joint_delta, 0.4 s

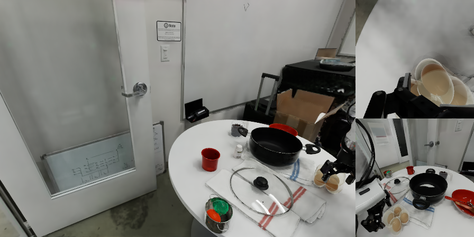R joints -12 50 -8 -143 -22 195 45, 357 -108 60, 0 0 -100, 66 75 0, 84. Camera 329 717 612, 72 -52 -46, -58 -81 1

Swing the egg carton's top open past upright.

R505523499509509514506501
